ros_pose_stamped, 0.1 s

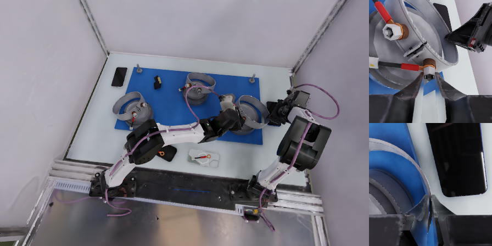R 361 -424 55, 58 5 -81, -35 -88 -31, 5. L 302 -259 124, 68 -62 -40, -32 -73 60, 15. Camera -149 -25 937, 47 3 -88, 3 -100 -1
right_pose: {position: {x: 0.3612, y: -0.4240, z: 0.0553}, orientation: {x: -0.927, y: 0.220, z: -0.290, w: 0.096}}
right_gripper: {position: 0.0049}
left_pose: {position: {x: 0.3024, y: -0.2589, z: 0.1243}, orientation: {x: 0.835, y: -0.011, z: 0.410, w: 0.366}}
left_gripper: {position: 0.0152}

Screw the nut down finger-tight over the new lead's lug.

right_pose: {position: {x: 0.3627, y: -0.4261, z: 0.0563}, orientation: {x: -0.926, y: 0.216, z: -0.294, w: 0.094}}
right_gripper: {position: 0.0000}
left_pose: {position: {x: 0.3049, y: -0.2603, z: 0.1242}, orientation: {x: 0.814, y: -0.175, z: 0.485, w: 0.267}}
left_gripper: {position: 0.0000}
